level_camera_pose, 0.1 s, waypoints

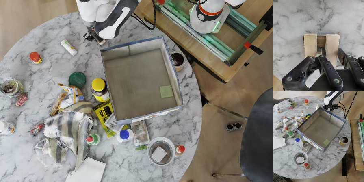R -194 1191 618, 0 100 0, -68 0 -74, 33. Camera 1223, 0 96 27, 100 0 0
R451798404500600500432500426033

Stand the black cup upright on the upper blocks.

R451797405501600500432500427033
